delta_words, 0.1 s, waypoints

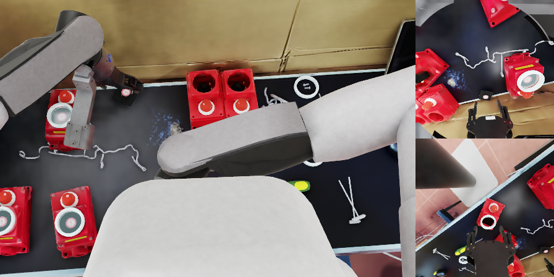R -32 917 229, 0 100 0, -84 0 54, 66. L -180 933 506, 10 97 24, -97 4 22, 61. Camera 991, 0 92 39, 100 0 0

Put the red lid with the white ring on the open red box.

R left 1 down 1 near 4 tipaway 0 close 1 L right 3 down 6 away 5 tipnear 1 cw 8 tipleft 2 close 1
